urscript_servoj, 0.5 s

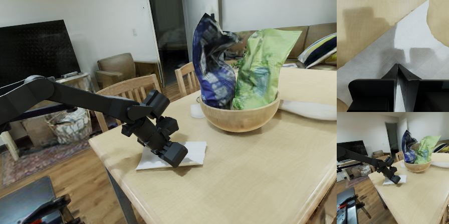R joints 6 130 93 -26 3 5, 528 43 16, 45 -1 -89, -1 -100 0, 0. Camera 253 -375 409, 52 74 -42, 76 -63 -16
servoj([0.0981, 2.2659, 1.6278, -0.4625, 0.0520, 0.0920])
rq_move(255)

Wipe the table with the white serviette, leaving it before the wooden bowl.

servoj([0.1658, 2.2910, 1.6643, -0.4914, 0.0761, 0.1487])
